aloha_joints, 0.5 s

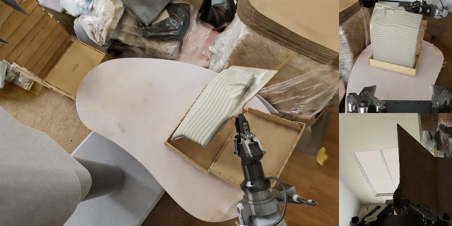R joints -77 26 3 84 121 -32 -65, 397 -264 342, 62 75 24, 9 23 -97, 10. L joints 147 -38 -104 -121 -49 -1 73, 215 294 422, 28 -78 -57, -94 -35 2, 88. Camera 165 -218 850, 23 18 -96, 61 -79 0
[2.570, -0.664, -1.811, -2.104, -0.853, -0.013, 1.275, 1.00, -1.350, 0.454, 0.051, 1.467, 2.111, -0.562, -1.137, 0.11]

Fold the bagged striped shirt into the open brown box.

[2.570, -0.664, -1.811, -2.104, -0.853, -0.013, 1.275, 1.00, -1.276, 0.401, -0.021, 1.296, 2.063, -0.634, -1.285, 0.00]
